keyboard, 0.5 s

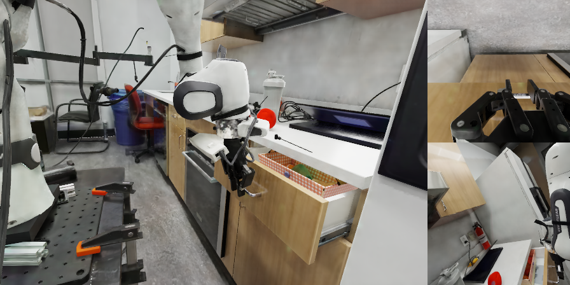R 85 290 535, 16 98 9, -45 -1 89, 32. Camera 378, 2 28 96, 100 -6 0

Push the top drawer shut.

> d52 w26 i1 l3 x1
